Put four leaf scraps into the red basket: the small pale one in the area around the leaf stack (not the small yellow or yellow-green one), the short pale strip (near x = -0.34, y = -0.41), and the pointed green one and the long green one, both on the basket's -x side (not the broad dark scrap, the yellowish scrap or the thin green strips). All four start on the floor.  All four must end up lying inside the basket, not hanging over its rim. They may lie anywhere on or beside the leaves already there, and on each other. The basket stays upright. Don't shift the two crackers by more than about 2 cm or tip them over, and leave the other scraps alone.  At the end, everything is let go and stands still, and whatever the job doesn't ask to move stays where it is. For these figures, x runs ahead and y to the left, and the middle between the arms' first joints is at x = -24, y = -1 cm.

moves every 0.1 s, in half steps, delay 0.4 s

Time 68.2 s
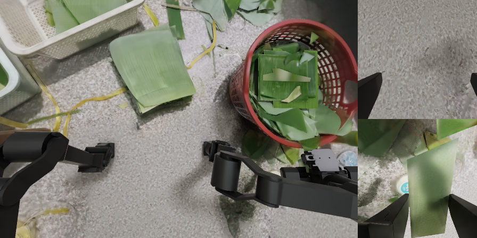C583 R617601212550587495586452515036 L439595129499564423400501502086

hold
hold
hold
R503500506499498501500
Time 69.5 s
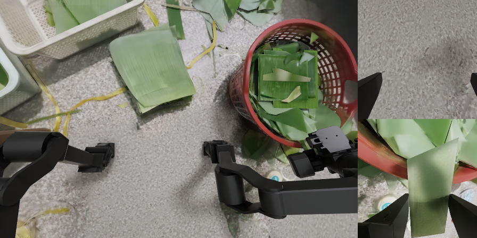C583 R619601233540591509581460543036 L439595129499564423400501502086

R452536621485448519500
R447534603488454516500
R448530585489462512500
R458524562489472509500
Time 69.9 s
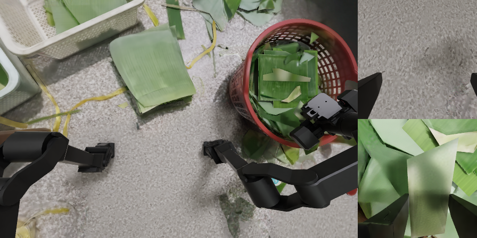C583 R617607256523596514566474571036 L439595129499564423400501502086

R472514537493482505500
R488504513499494501500
hold
hold
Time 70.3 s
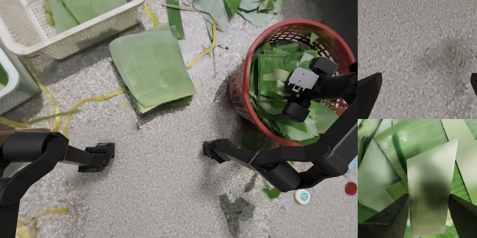C583 R605615277508599510541488590036 L439595129499564423400501502086

hold
hold
R500512500496500504500
R500522500492500506500
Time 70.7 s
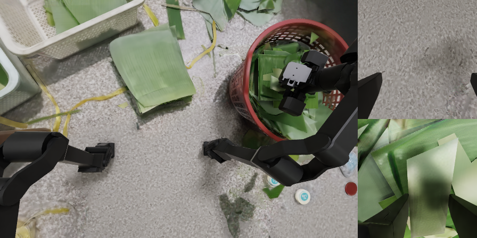C583 R604615279507599509539489591036 L439595129499564423400501502086

R500526500492500506500
R499522499493500505500
R499518499495500506500
R500518500493500505500
R500516500495500506500
R500510500497500503514
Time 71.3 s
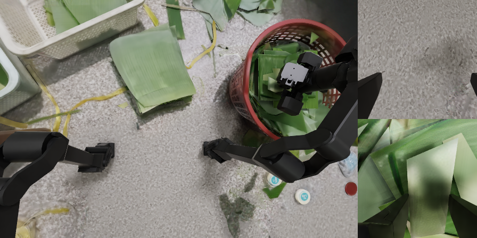C583 R604619278503600505539494592036 L439595129499564423400501502086

R499502501499500501514
R500500500500500500508
hold
hold
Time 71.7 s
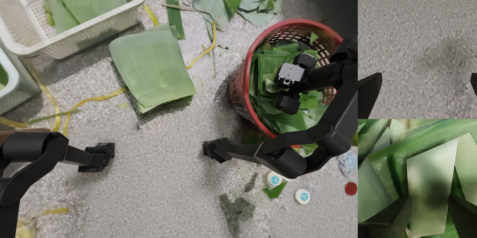C583 R604622278500600501540499592038 L439595129499564423400501502086

hold
hold
R499486501504500496500
R500476500508500494500
